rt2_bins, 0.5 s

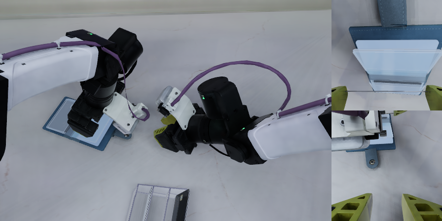R 317 -7 58, 40 74 -54, 88 -48 1, 32. L 366 145 58, 23 25 -94, -88 46 -10, 85. Camera -98 -5 710, 58 -2 -82, -3 -100 0

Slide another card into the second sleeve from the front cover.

0 128 128 128 128 128 128 170 128 128 127 129 128 129 35
